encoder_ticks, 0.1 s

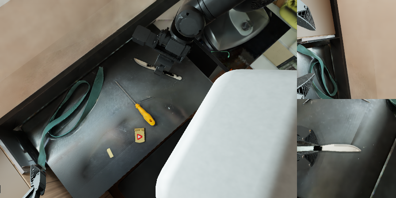R joints 85 -138 -47 -101 -123 26 -30, 393 -196 15, 16 7 -99, 41 -91 0, 11. L joints 19 10 29 -154 -14 75 -55, 373 350 223, 78 -18 -60, -23 -97 0, 92. Camera 166 58 877, 18 -16 -97, -66 -75 0
3015,481,1515,894,645,2344,1701,11,2268,2161,2380,300,1883,2900,1425,92

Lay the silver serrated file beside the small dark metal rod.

2976,502,1511,861,626,2366,1683,1,2268,2161,2380,300,1883,2900,1425,92
